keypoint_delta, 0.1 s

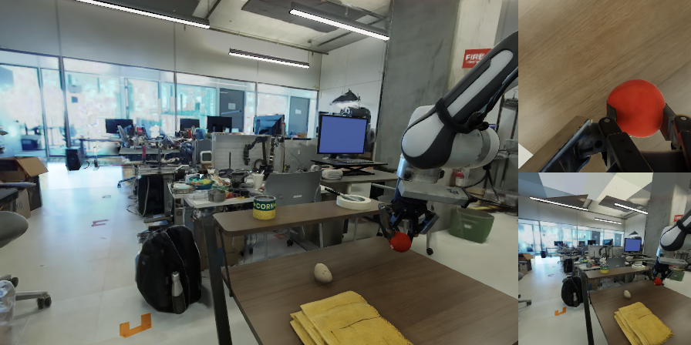R 386 278 629, -5 100 9, -98 -6 18, 41. Camera 385, 1 18 98, 100 -4 0

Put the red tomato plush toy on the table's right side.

R530510518456498506536503490
